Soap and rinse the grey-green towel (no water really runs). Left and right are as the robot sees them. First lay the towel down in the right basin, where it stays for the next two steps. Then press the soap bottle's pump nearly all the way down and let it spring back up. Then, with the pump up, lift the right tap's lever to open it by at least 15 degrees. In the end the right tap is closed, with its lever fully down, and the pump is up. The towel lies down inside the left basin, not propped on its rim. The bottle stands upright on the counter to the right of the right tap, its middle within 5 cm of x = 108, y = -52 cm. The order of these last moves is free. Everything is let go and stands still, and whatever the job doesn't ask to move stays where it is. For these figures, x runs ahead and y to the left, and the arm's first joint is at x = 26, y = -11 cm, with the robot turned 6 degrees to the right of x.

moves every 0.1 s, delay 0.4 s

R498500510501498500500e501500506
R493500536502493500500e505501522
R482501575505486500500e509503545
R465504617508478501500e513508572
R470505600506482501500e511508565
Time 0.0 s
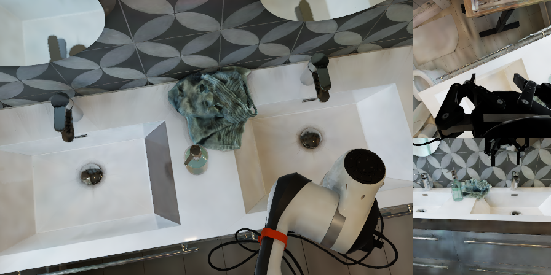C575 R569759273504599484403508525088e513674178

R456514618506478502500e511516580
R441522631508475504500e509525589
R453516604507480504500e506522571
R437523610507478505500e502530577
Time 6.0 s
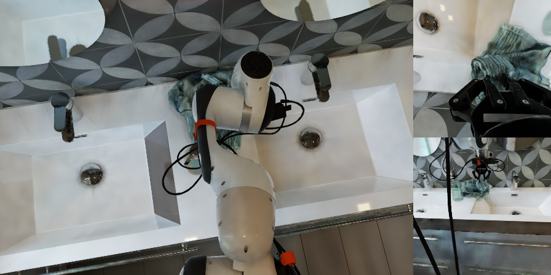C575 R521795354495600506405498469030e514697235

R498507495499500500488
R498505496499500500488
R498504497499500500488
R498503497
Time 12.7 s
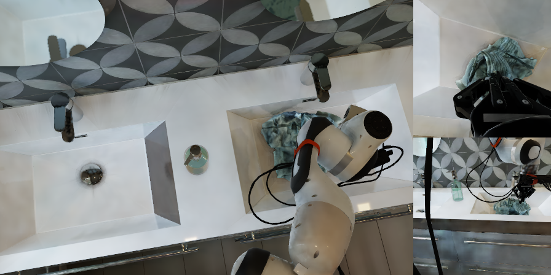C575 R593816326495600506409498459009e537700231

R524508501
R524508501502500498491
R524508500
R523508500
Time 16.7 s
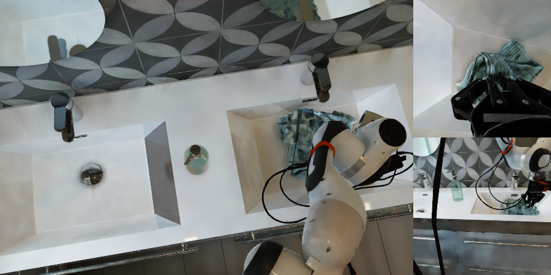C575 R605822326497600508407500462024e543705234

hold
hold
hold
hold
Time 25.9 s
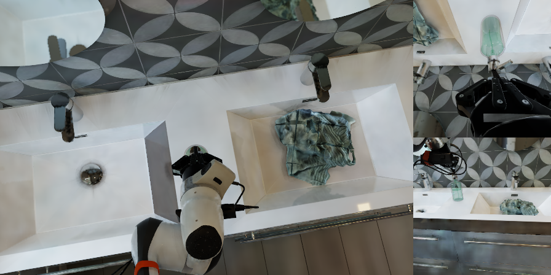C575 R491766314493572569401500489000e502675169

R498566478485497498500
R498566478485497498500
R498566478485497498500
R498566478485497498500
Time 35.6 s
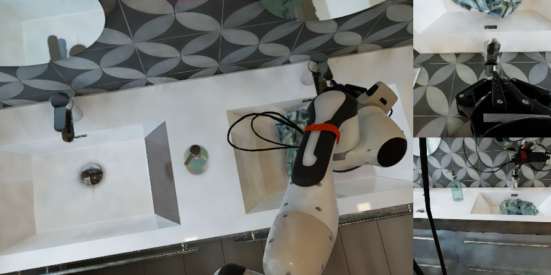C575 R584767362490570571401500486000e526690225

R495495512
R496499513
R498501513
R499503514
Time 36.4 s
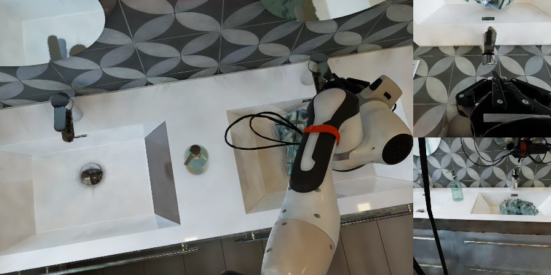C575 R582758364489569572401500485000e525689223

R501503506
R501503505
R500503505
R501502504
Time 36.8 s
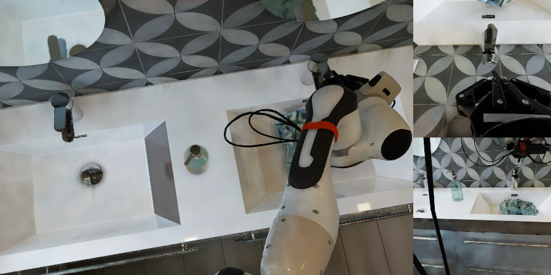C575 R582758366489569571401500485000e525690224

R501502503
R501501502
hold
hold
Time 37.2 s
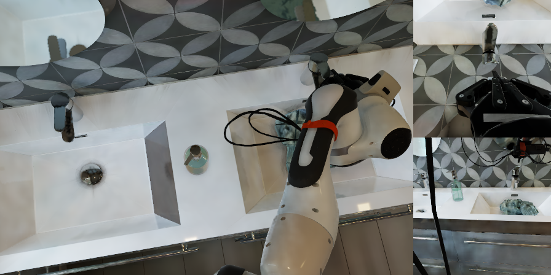C575 R582758366489569571401500485000e525690225

hold
hold
hold
hold
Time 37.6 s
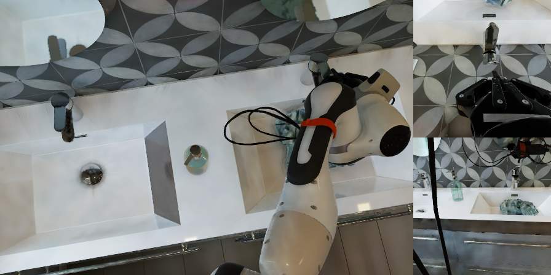C575 R582759367489569571401500485000e525691226

R499506500
R499513501
R499519500
R499522499
R499523497
R499523494
R500523492
R500528489
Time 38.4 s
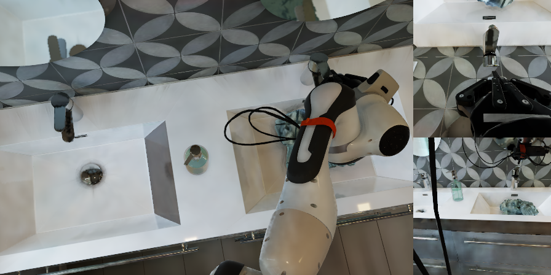C575 R582762367489570570401499485000e525691227

R500531488
R500532488
R499530489
R499527490
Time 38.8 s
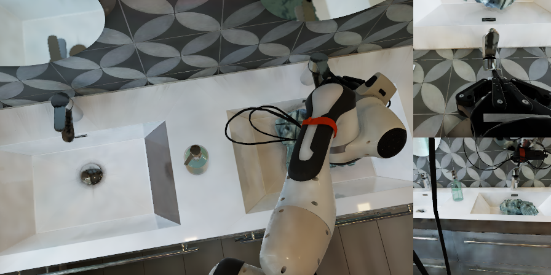C575 R582765367488569571401499485000e525692228

R499523492
R499520492
R499518494
R499516494
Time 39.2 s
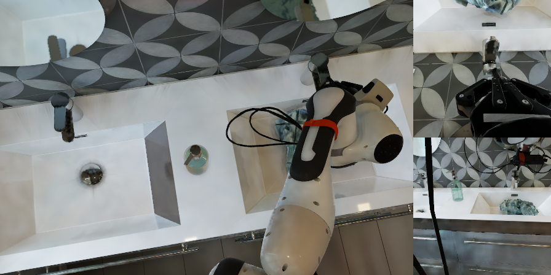C575 R582770366488569571401499485000e525692228

R499516494
R499516494
R500503494
R500491494
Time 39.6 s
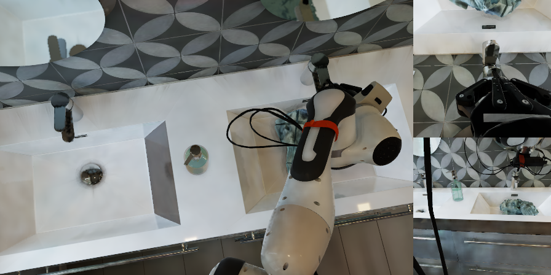C575 R582772365488569571401499485000e526693228

R499477489499502499500
R497464485499505499500
R487462476499507500500
R475464467500508500500
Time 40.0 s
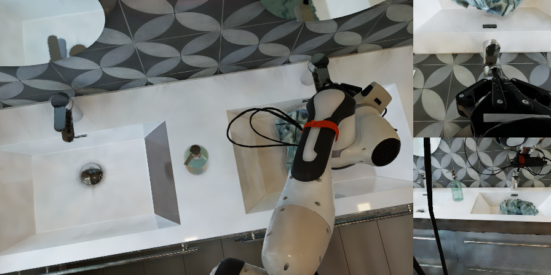C575 R582772365489569572401499485000e526692228

R465472460500509500500
R461479455500509500500
R459483452500509501500
R460483451500508501500
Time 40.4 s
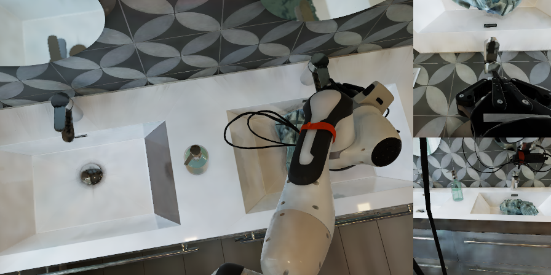C575 R582767363492569572401500489000e524690225

R460483451501508501500
R460482452501508501500
R460482453501508501500
R460482453501508501500
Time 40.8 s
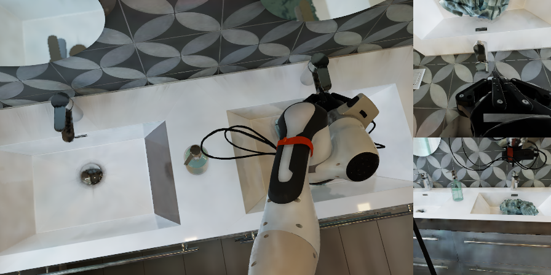C575 R573764354498569572400501497000e519683214

R460482454502508501500
R461482454502508501500
R461482454502508501500
R462482454502508501500
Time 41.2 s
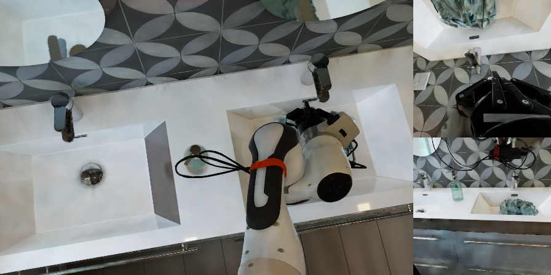C575 R563762343504570572400501504000e515678203

R465483453503508501500
R467483453503509501500
R467483454503509500500
R467484455502510500500
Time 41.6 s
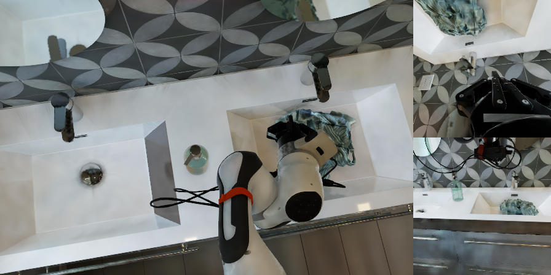C575 R551760333509570571401502511000e512675190

R466484457502510499500
R466485458502510499500
R466487459501511499500
R466488460501511499500
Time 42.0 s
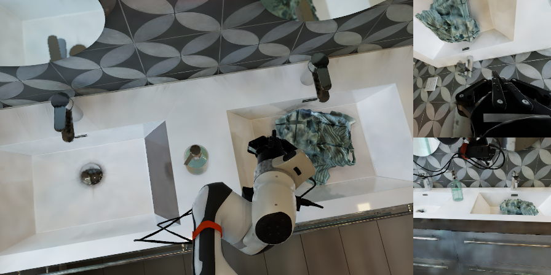C575 R540758323513569571402500518000e505674178

R465489463501511499500
R464489465501511498500
R464490468501511498500
R463490471501511498500
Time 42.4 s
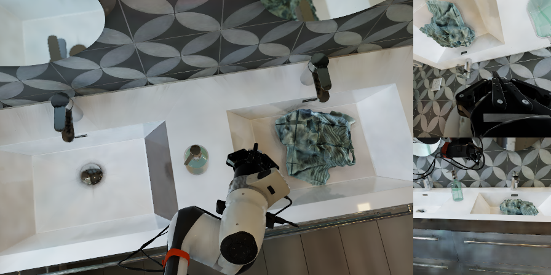C575 R528757314518568571403499525000e492677167

R463491476501512498500
R462492480502512498500
R461493484502512498500
R461493488503512499500
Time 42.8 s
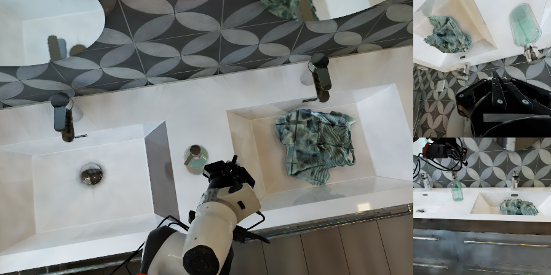C575 R515757306523569569405500532000e478684155

R462492491503511499500
R465490495503510499500
R470489497503509499500e471536487
R480488499503507500500e477528492
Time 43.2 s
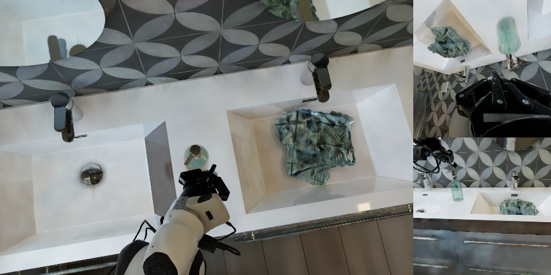C575 R501759300529569567408501539000e468694146

R483488500502507500500
R485489501502506500500
R484490501502506501500
R484490501502505501500
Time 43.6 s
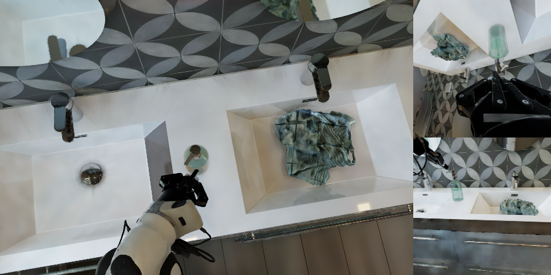C575 R491760298534568565411501545000e461702141

R485490501502505501500
R485490501502505500500
R485490501503505500500
R485490502503504500500
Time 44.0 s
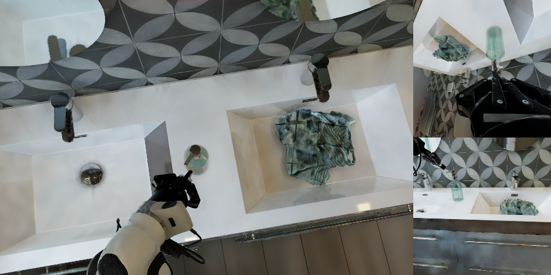C575 R488760297536568564412502548000e458706140

R489489502503504500500
R492489502502504500500
R494489502502503500500
R495489502502503501500
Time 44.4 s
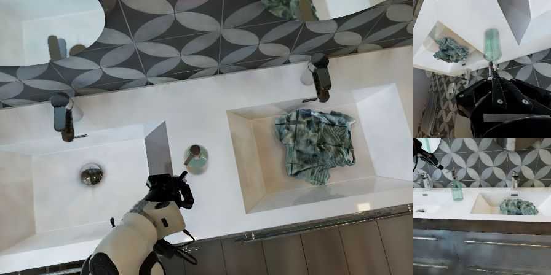C575 R484760297537568563413501549000e457708139

R495490502502503501500
R495490502502503501500
R495490502
R497493501
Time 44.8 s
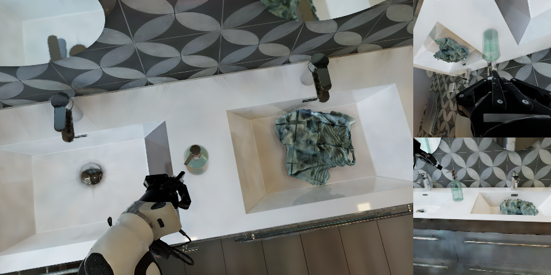C575 R483760297538568563413502550000e456709139

R499496500
R500499500
hold
hold
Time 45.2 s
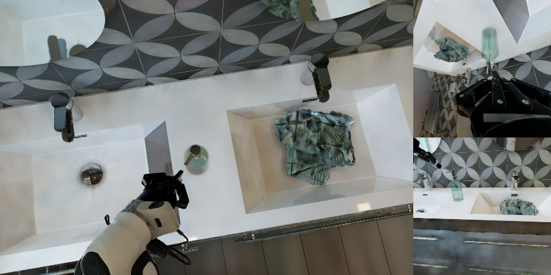C575 R482758297538567563414500552000e455710139

hold
hold
R501504502500499500540
R501506504500499500540
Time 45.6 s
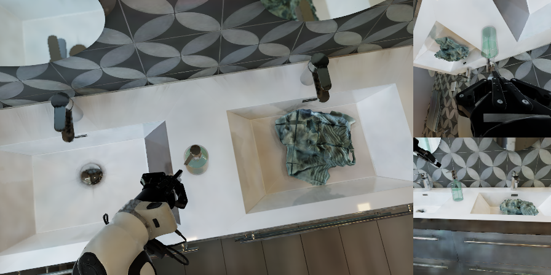C575 R482757297539567563415500553000e454712138

R502508506500499500540
R503509508500499500540
R502509510500499500540
R502509512501498501534
R505516520501498501525
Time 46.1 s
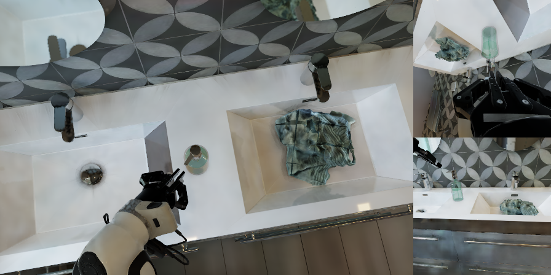C575 R482758297540567563415501553016e454712139

R509524527501498502516
R512529531500498502507
R513529530500498502500
R509524528500497503500
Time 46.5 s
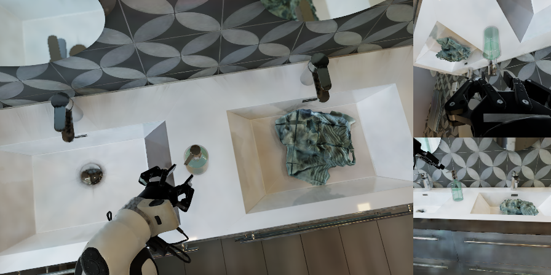C575 R484760299541566562416502554053e452712142

R502516520500497503500
R498512517500496503500
R496510515500496502500
R497510514500496502500
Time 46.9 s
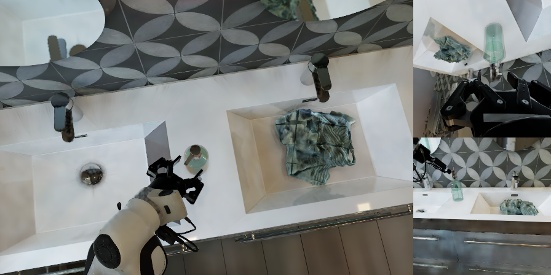C575 R489768305543566562416502555065e449708151

R498509513500496501500
R498507512501496501500
R498506512501496501500
R498506511501496501500
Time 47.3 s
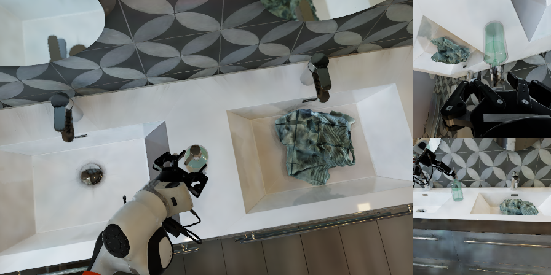C575 R491772309542567562416501555065e449705158

R498506511500496501500
R496504510500496501500
R495502508501496501500
R494500507501496501500
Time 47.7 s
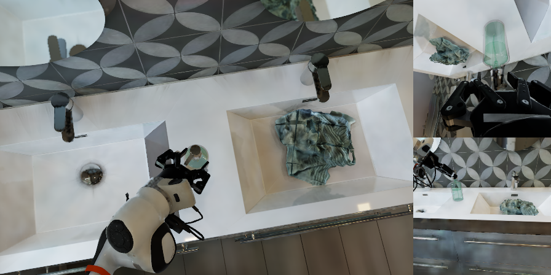C575 R492774312542567562416501555065e449704162

R494499505501496501500
R494499505501496501500
R494499504501496501500
R495500503500497501500
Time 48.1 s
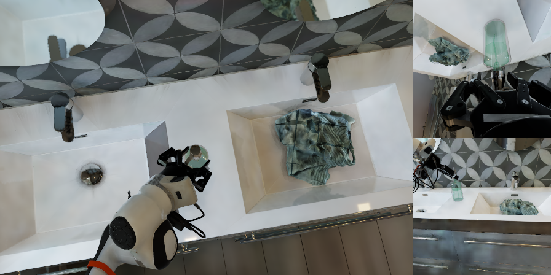C575 R493776313542567562417501555065e449704164

R497500502
R498500501
hold
hold
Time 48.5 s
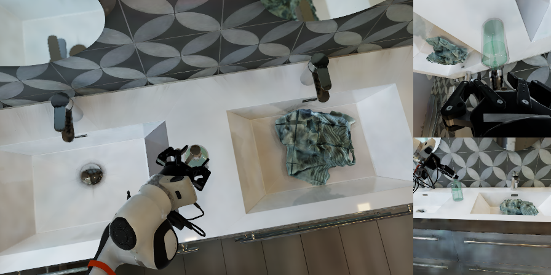C575 R492776314540566563416500554065e449703165

hold
R501498500
R501498499
R502498499
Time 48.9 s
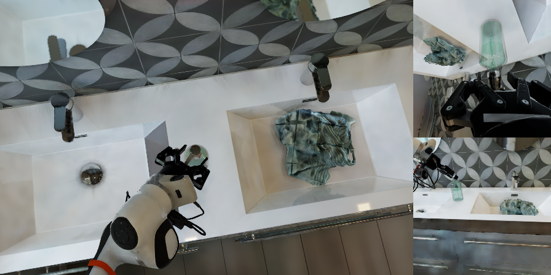C575 R491776314539567563415500552065e450701166

R502499499
R502499499
R502499499
R502499499500500499460
R501499499500500499460
R501499499500500499460
R501500499500500499460
R501500499500500499460
R501500499500500500467
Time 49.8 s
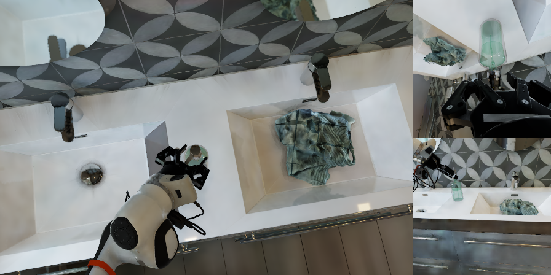C575 R491776314539567563415500552057e450701166

R501500499500500500469
R501500499500500500469
R501500499500500500469
hold
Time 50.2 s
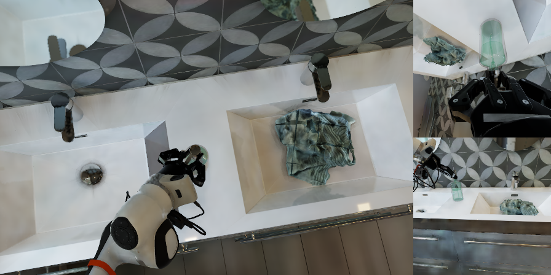C575 R491776314539567563415500552031e450701166

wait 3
R501487498
R501475498
R500462497
R497452499
R495460501
R493471503
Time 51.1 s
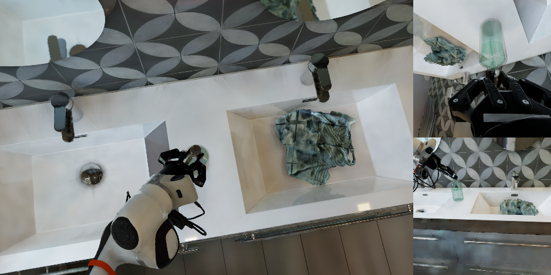C575 R492776314539567563415500552030e451701165

R494482504
R495487504
R497489504
R498492504
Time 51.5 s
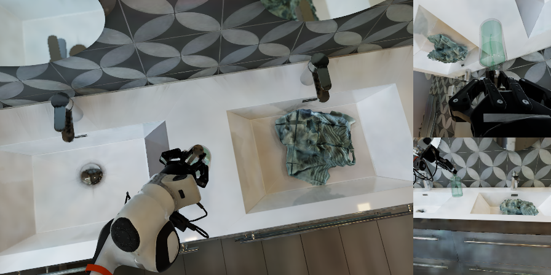C575 R493767312538568562415500552030e452700161

R499496503
hold
hold
R502501501
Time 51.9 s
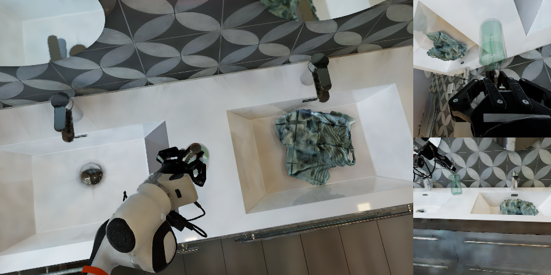C575 R492764313539567563414500552030e452701159

R502501501
hold
hold
hold
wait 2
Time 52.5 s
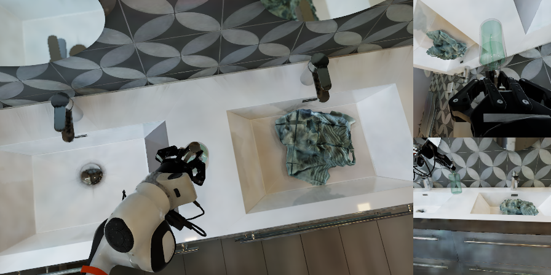C575 R491763313539567563414500552030e452702159

R498501500
R513501503500499500490
R527501505500498500490
R541501508500496500490
R549502509500494500490
R551504509499493500490
R550506509499493501490
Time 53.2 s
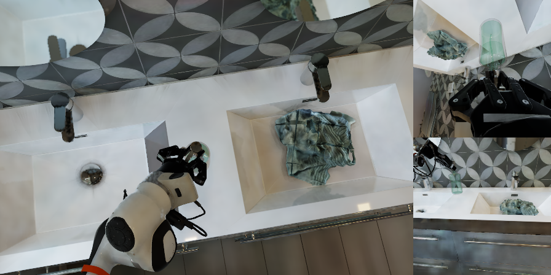C575 R493763314539567563415500553030e452701160

R547507509499493501490
R545507509500493501490
R544507509500492501490
R543507509500492501490
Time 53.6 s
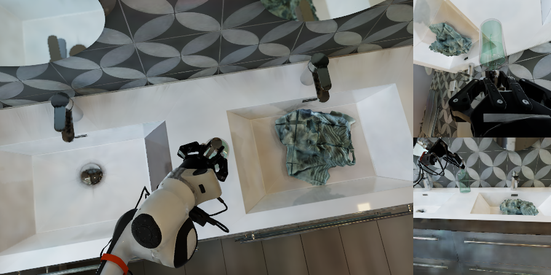C575 R507762316539566564414501551030e457695167

R543508510500492500490
R543508510500492500490
R543508511500493500490
R542507512500493500490
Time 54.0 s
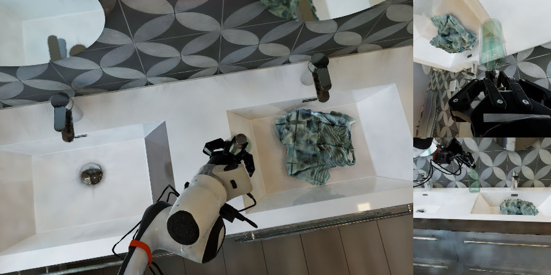C575 R522761319536567565412500548030e468686175

R540505514500492500490
R539504515500492500490
R537504516501492500490
R536506517501492501490
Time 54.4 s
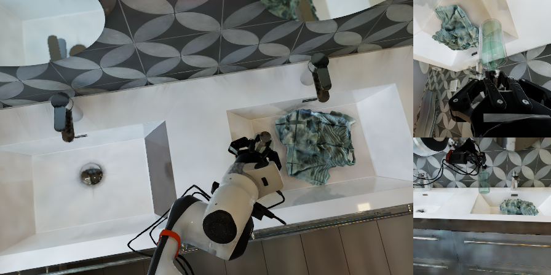C575 R537762320534567566411500545030e481679181

R534507518501491500490
R531508518500491500490
R519509516500493500490
R518509516500494499490
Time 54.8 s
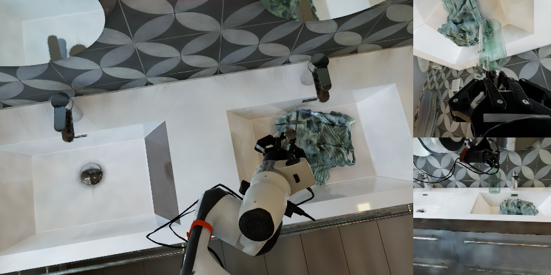C575 R553762322532567567409500542030e495676186

R506508514500494499490
R512507515500494499490
R517506514500494499490
R513507514500494499490
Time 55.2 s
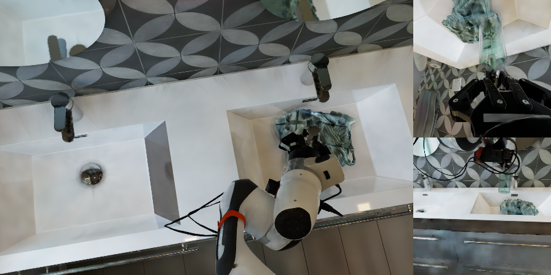C575 R566762325528567569408500538030e509675189

R518507515499493499490
R522507518499492499490
R529507518499492499490
R534508519499492499490
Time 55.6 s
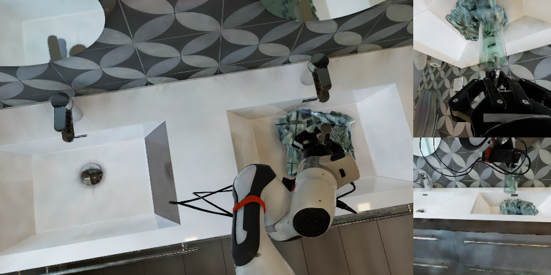C575 R575762326527567570407499537030e514675193

R535508520499492499490
R535509523499492499490
R535510525499492499490
R533511529499492499490
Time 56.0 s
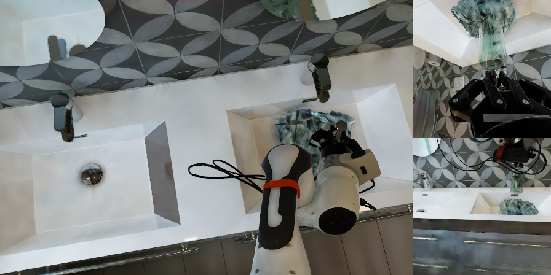C575 R585762328524566571406499533030e517676197

R532512532499492499490
R530513537500492499490
R528513542500492500490
R523514548500494500490
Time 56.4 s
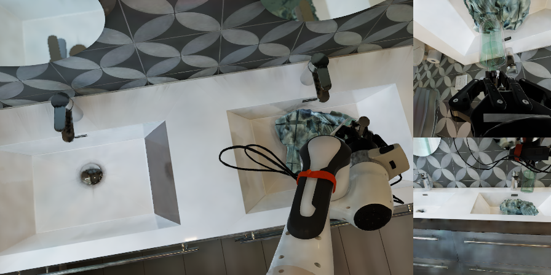C575 R599761331521567572404499528030e521679204

R519515553500495500490
R511516558500496500490
R505517562499497501490e510536550
R497518564e507537548
